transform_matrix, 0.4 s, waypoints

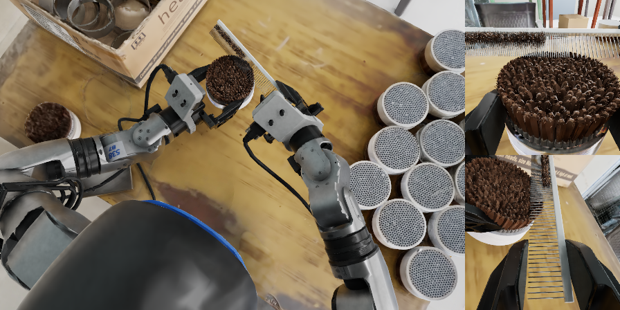R 337 51 114, 51 76 -41, 83 -30 47, 30. L 324 129 82, 93 -34 -12, -34 -94 1, 70. Camera 107 -13 700, 18 11 -98, 52 -86 0
right matrix: -0.238 0.828 0.508 0.337 0.576 -0.301 0.760 0.051 0.782 0.473 -0.405 0.114; gripper: 0.030
left matrix: 0.113 -0.343 0.933 0.324 -0.036 -0.939 -0.341 0.129 0.993 0.005 -0.118 0.082; gripper: 0.070

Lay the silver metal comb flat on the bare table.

right matrix: -0.235 0.833 0.501 0.283 0.580 -0.294 0.760 0.069 0.780 0.469 -0.414 0.115; gripper: 0.000
left matrix: 0.112 -0.343 0.933 0.324 -0.035 -0.939 -0.341 0.129 0.993 0.005 -0.117 0.082; gripper: 0.029
